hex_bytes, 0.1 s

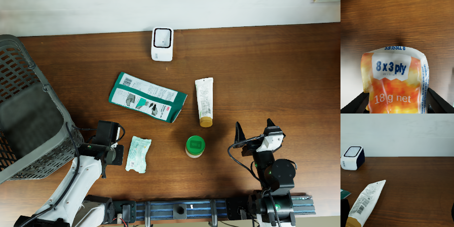R 244 724 231, -13 11 99, 99 2 12, 97. L -237 863 169, -16 97 21, 98 17 -5, 52. Camera 906, -2 94 35, 100 2 0

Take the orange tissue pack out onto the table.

8008008008008008000007EB80281C8017F5802E17
